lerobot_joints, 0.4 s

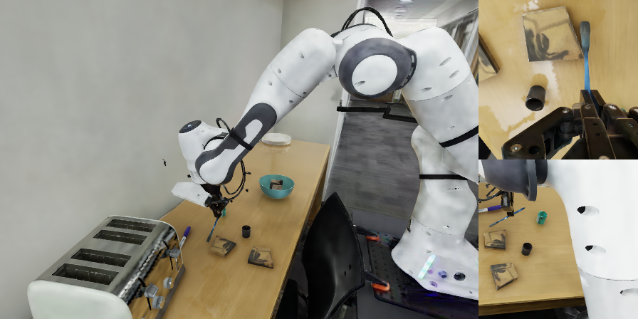R joints 32 43 -24 -102 2 133 109, 617 55 107, -9 -27 -96, 98 -19 -5, 7. Camera 240 706 607, 39 -85 -37, -90 -43 2
{"j1.pos": 31.5, "j2.pos": 42.8, "j3.pos": -24.1, "j4.pos": -102.4, "j5.pos": 2.0, "j6.pos": 132.8, "j7.pos": 109.4, "grip.pos": 7}

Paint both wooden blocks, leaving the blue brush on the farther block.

{"j1.pos": 33.5, "j2.pos": 39.9, "j3.pos": -25.1, "j4.pos": -108.8, "j5.pos": 1.1, "j6.pos": 138.9, "j7.pos": 110.5, "grip.pos": 0}
